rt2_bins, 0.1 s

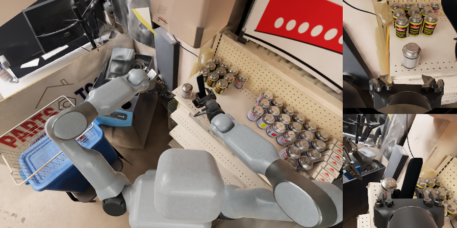R 541 -138 176, 87 21 -46, 40 -83 39, 53. L 584 31 108, 40 -52 -76, -78 -63 2, 89. Camera -13 -2 945, 47 2 -89, 5 -100 0

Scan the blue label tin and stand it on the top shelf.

0 128 128 128 128 128 128 219 124 138 127 129 129 134 1
